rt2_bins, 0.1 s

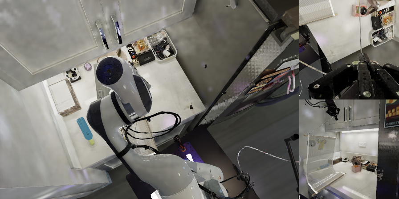R 427 28 558, 21 -28 -94, 84 -44 32, 3. Camera 92 186 1379, 28 -19 -94, -56 -83 0

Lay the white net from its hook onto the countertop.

0 126 114 116 127 127 128 255
